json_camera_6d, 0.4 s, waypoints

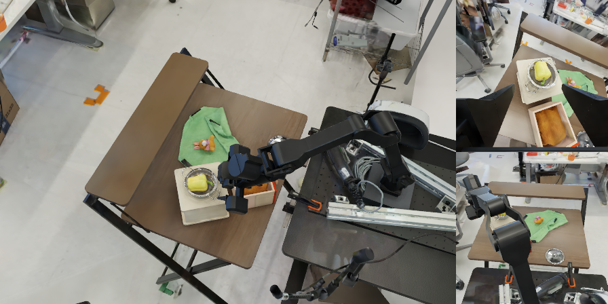R -17 89 1231, -66 22 72, 6 -94 34, 81. Camera 1297, 0 -54 -84
{"arm": {"position": [-0.017, 0.089, 1.231], "rotation": [-0.752, -0.269, -0.602, 0.060, -0.937, 0.343], "gripper": 0.081}}

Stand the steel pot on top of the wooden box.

{"arm": {"position": [0.016, 0.081, 1.221], "rotation": [-0.752, -0.269, -0.601, 0.061, -0.937, 0.343], "gripper": 0.086}}
